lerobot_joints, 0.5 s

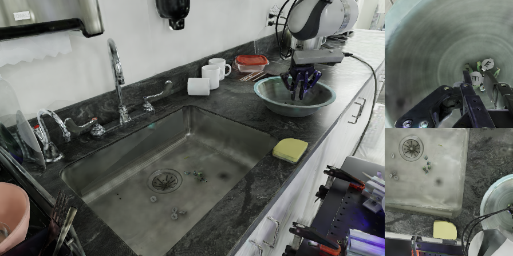R joints -19 1 -18 -144 0 144 18, 361 -278 201, -2 0 -100, 83 56 -2, 21. Camera 193 590 572, 50 -69 -52, -82 -57 -3
{"j1.pos": -19.5, "j2.pos": 1.3, "j3.pos": -17.5, "j4.pos": -144.4, "j5.pos": -0.5, "j6.pos": 144.3, "j7.pos": 17.8, "grip.pos": 24}

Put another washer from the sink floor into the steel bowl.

{"j1.pos": -20.9, "j2.pos": 5.9, "j3.pos": -17.8, "j4.pos": -141.7, "j5.pos": 3.7, "j6.pos": 146.8, "j7.pos": 11.8, "grip.pos": 0}
